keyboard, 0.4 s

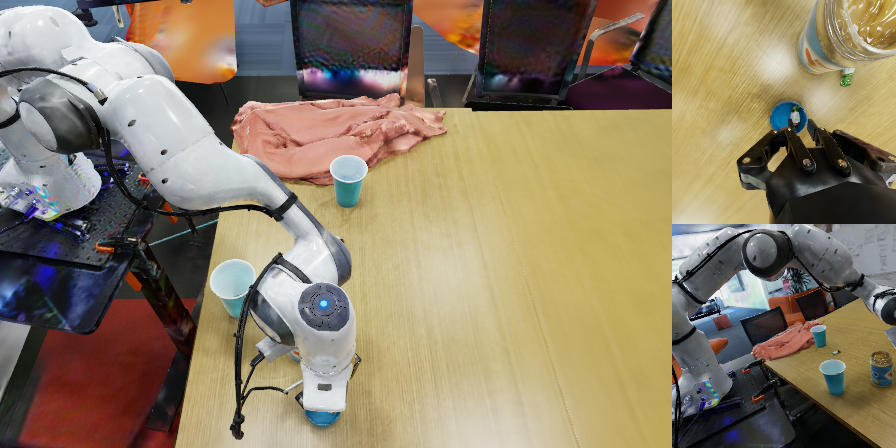R -11 889 305, 1 100 0, 76 0 66, 30. Camera 936, 0 78 63, 100 0 0

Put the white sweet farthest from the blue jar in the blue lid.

> d39 r19 w95 q4 z13
